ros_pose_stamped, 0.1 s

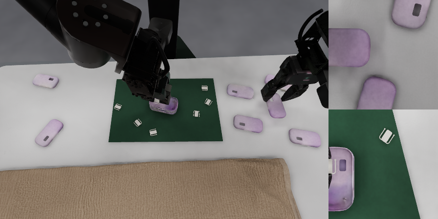R 417 -36 55, -24 7 -97, 28 96 0, 19. L 416 327 37, 0 0 -100, 0 -100 0, 47. Camera 715 -23 559, -47 1 -88, 4 100 -1
right_pose: {position: {x: 0.4172, y: -0.0358, z: 0.0554}, orientation: {x: -0.141, y: -0.982, z: -0.017, w: 0.123}}
right_gripper: {position: 0.0192}
left_pose: {position: {x: 0.4162, y: 0.3271, z: 0.0370}, orientation: {x: 1.000, y: -0.002, z: -0.001, w: 0.001}}
left_gripper: {position: 0.0465}

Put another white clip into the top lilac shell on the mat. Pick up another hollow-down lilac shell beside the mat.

right_pose: {position: {x: 0.4137, y: -0.0341, z: 0.0549}, orientation: {x: -0.140, y: -0.982, z: -0.017, w: 0.123}}
right_gripper: {position: 0.0142}
left_pose: {position: {x: 0.4162, y: 0.3270, z: 0.0369}, orientation: {x: 1.000, y: -0.001, z: -0.001, w: 0.001}}
left_gripper: {position: 0.0389}
